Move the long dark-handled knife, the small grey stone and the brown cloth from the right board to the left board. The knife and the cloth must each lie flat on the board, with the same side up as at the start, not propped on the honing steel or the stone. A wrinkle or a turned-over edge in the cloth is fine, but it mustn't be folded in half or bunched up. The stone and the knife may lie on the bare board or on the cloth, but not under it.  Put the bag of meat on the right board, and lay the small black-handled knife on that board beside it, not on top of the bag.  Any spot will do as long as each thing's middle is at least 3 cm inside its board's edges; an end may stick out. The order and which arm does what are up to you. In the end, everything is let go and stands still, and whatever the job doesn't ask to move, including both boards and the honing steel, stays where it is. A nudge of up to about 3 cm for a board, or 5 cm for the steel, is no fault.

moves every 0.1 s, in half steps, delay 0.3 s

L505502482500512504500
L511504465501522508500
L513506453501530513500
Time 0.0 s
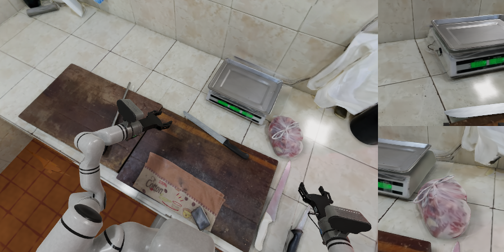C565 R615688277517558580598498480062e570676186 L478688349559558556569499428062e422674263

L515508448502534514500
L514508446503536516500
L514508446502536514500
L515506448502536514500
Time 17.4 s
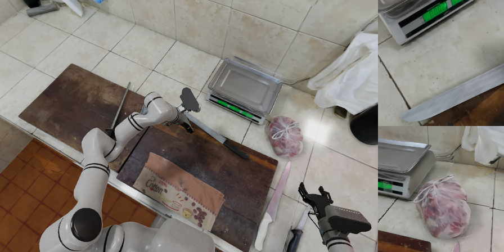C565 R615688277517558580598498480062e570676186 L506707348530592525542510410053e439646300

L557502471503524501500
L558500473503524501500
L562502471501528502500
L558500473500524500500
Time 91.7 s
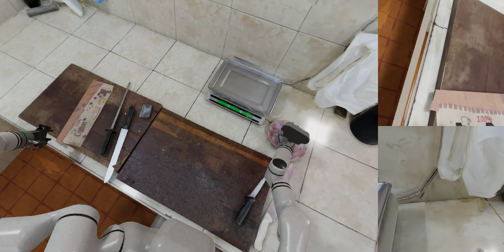C565 R624706347554544571580499440019e569644242 L358690330485588546524458588032e380608239

R486506504
R486506504
R488506503
R488506503
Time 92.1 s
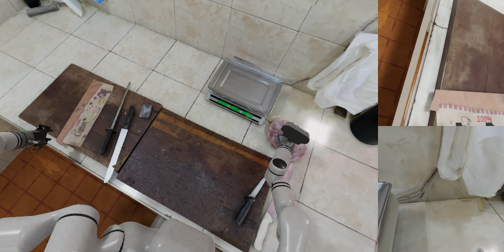C565 R624706347554544571580499440018e569644242 L358690330485588546524458588032e380608239

R490506502
R490506502
R490506502
R490502502
R490496502
R494492501
R498486501
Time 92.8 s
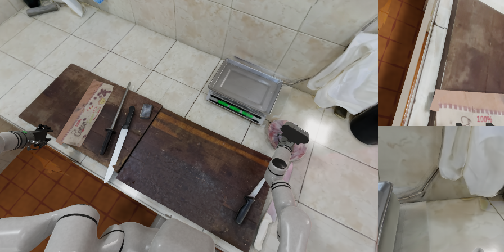C565 R623706348554545572580499440018e570644242 L358690330485588546524458588032e380608239

R504480498
R509474501
R515476500
R520478500
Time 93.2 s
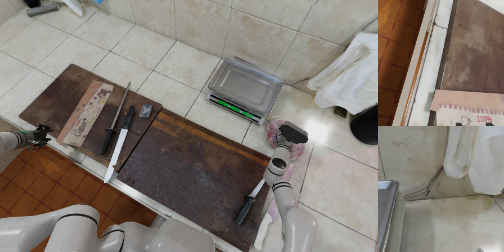C565 R620706348551546572581501442018e572642241 L358690330485588546524458588032e380608239

R518480501
R516482502
R516482502
R516482502
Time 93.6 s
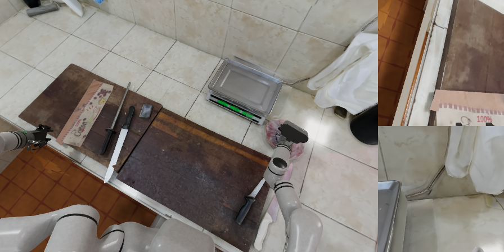C565 R620705348551547572581501442018e574641241 L358690330485588546524458588032e380608239

R512484502
R509488501
R503494501
hold
hold
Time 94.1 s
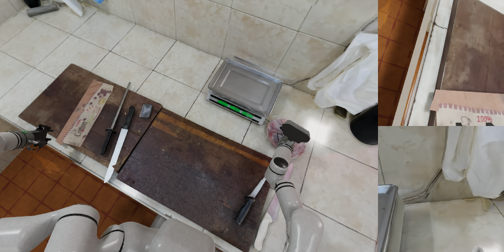C565 R621703348552546572581500441018e574640241 L358690330485588546524458588032e380608239

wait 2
R499474498
R498448496
R503426492
R507416486500502500490
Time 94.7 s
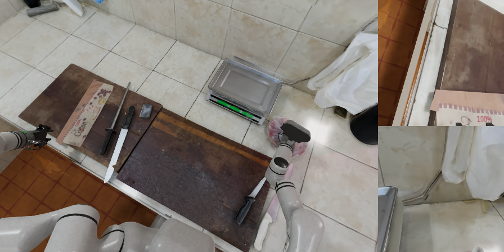C565 R621702348552545572581500441018e575639241 L358690330485588546524458588032e380608239

R495418478495500504490
R486420471491500508490
R463442470493496505490
R447462473497492503490
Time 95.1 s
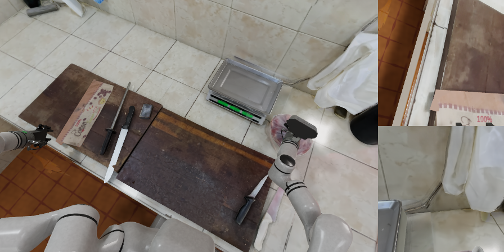C565 R619688345551548571581500441018e584628237 L358690330485588546524458588032e380608239

R448486481496490502490
R447492484499492503490e512498488
R441494480498492501490e510504489
R443502483498490501490
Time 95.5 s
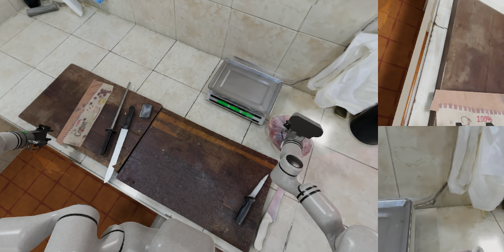C565 R612681339548553570583499444018e589619234 L358690330485588546524458588032e380608239

R442504481498490501490
R441496480498490501490
R443498483498490501490
R439496485499490503490
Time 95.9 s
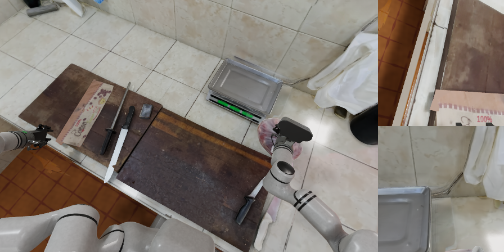C565 R600681335543555572586499449018e590618233 L358690330485588546524458588032e380608239

R436496482498490501490
R440496487501490502490
R437498486499490503490e497512503
R431498482498488501490
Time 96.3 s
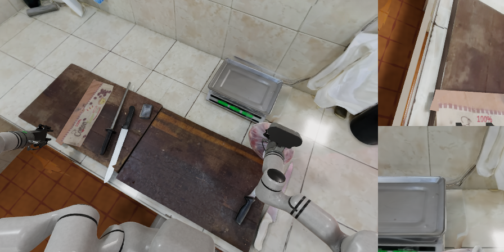C565 R589682331538557573589499454018e590618233 L358690330485588546524458588032e380608239

R436500484499490503490
R436502482499490503490
R433498481498488501490
R435500485499488503490
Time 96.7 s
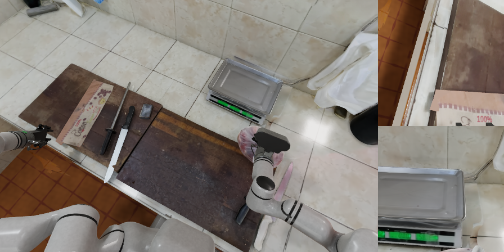C565 R577682327533558574592499460018e589619234 L358690330485588546524458588032e380608239

R435508485499488503490
R433518481496488502490
R439516485499488503490e487528510
R454526489501492502490e486538508
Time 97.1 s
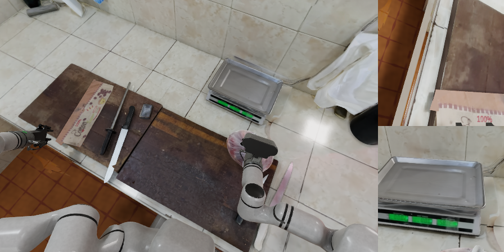C565 R565682323527560575594499466018e587619236 L358690330485588546524458588032e380608239

R470532491
R471538488
R478520494
R487516499
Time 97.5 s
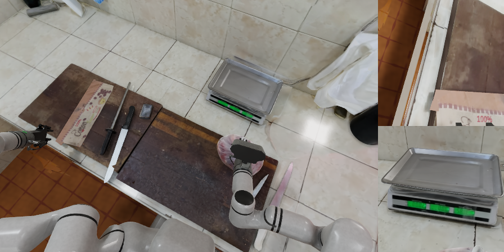C565 R556687320523560576596499471018e584624238 L358690330485588546524458588032e380608239

R494516501
R493522499
R491518499
R490514502
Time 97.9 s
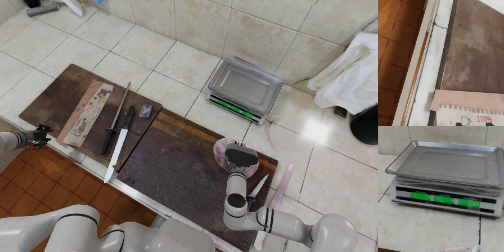C565 R553692319523561576596499472018e582628240 L358690330485588546524458588032e380608239

R489512500
R490516498e495498504
R489518496e495496504
R491516493
